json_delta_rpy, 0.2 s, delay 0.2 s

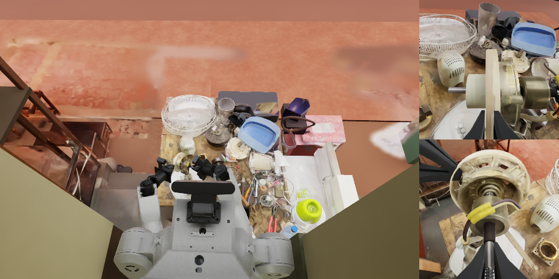R 476 90 349, 37 75 -54, 90 -44 0, 8. L 479 204 358, 77 -47 -43, -42 -88 20, 8. Camera -106 -38 1623, 51 3 -86, 2 -100 -2

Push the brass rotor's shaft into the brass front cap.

{"right": {"position": {"x": 1.5, "y": 3.4, "z": -1.2}, "grip": 0.00}, "left": {"grip": 0.00}}
